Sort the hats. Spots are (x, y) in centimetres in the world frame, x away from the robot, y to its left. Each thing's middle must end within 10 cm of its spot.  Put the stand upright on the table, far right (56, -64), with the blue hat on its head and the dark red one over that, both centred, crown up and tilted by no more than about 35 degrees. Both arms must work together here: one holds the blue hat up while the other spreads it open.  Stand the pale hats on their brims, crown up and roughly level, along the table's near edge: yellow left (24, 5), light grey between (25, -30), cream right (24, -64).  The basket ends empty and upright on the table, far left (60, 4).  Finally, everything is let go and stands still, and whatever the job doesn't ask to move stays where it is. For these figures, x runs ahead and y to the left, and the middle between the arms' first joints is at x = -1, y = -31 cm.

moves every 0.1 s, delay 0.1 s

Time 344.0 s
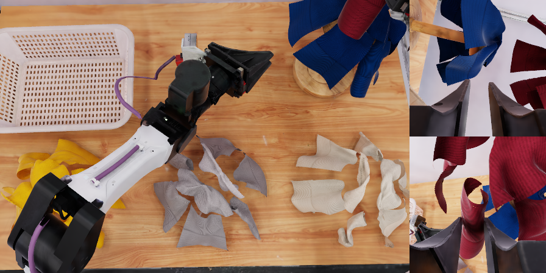C574 R564596338482539590595530506027 L530652336567516572498403523023

R500507502
R500507502
R500505501
R500504500
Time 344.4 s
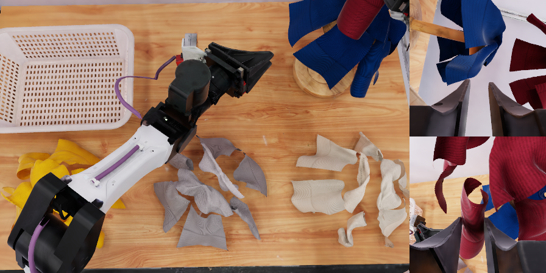C574 R564597339482540590595530506027 L530652336567516572498403523023

R500502499
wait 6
L491497493501499501500
L482494487
R488502499501496500490 L464489474501497503500
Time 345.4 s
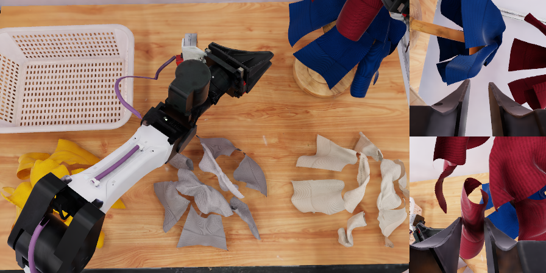C574 R564598339482541589595530505027 L530652336567517572498403524023

R476504499501491500490 L448477463502495503500
R453508498501483500490 L435458457505494503500
R434502495503476500490 L429447456508493502500
R421500494505471501490 L427454456507492504500
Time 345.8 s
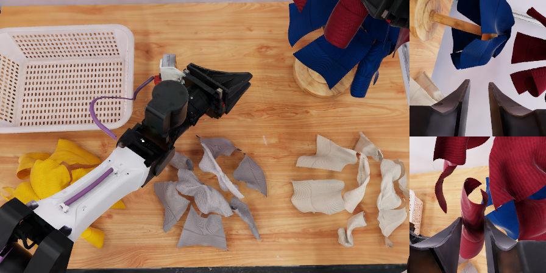C574 R557603339476545586595531510027 L517651324564522573502404527023

R417501495506468501490 L427470455504492506500
R417508497505468501490 L429483456501492508500
R418513500504468500490 L430489458500493509500
R421524501503469500490 L431490460499493510500
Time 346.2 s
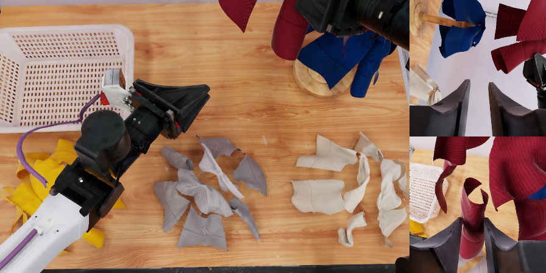C574 R533604335452543577587532537027 L496635310558517579501402520023

R424529501504470500490 L432491460498494510500
R435535499506473501490 L435494460497495510500
R443541498506476502490 L438498460495496510500
R457552500506481502490 L445505462493497510500
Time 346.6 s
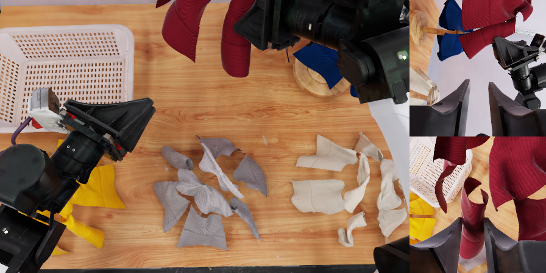C574 R512617333434545560575534557027 L474623299549514586502401515023

R467551501508485502490 L451509464492499510500
R478549502510489503490 L461510469492500509500
R484542501512492504490 L467505472493501508500
R488536502514494505490 L479502477495503506500
